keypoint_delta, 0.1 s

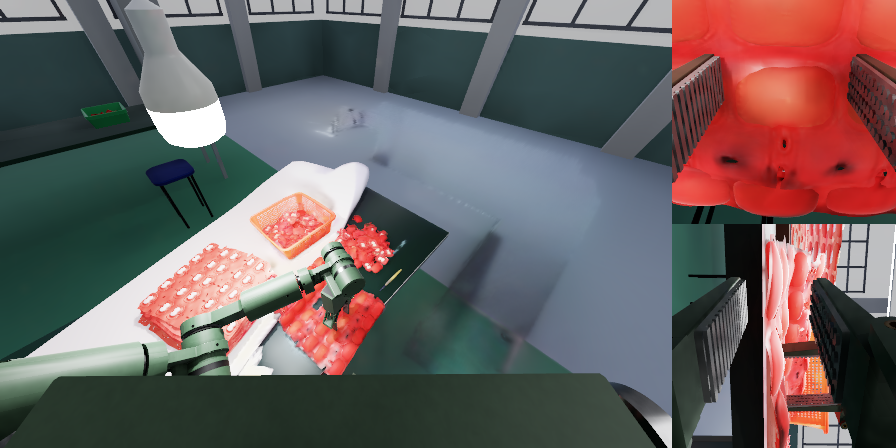R 61 770 139, -83 0 55, 0 -100 0, 32. L 21 761 314, 7 100 -4, 58 -1 81, 60. Base. Camera 781, 1 70 71, 100 -1 0

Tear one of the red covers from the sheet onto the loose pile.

R500500500500505500500496500 L500500497498501491498499502 B500500500
